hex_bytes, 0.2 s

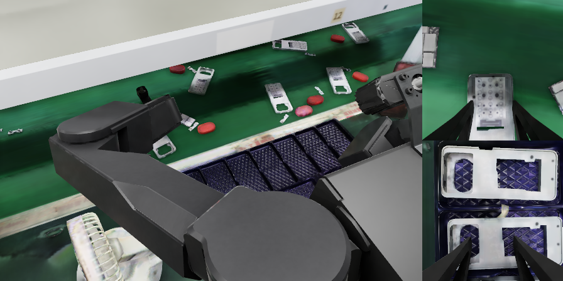R 138 727 231, -39 91 -16, -40 -1 92, 51. L -176 710 640, -29 84 45, 84 -1 54, 46. Camera 747, 0 77 64, 100 0 0

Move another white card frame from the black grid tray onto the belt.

80080080080080080079C7F9802801800800800848
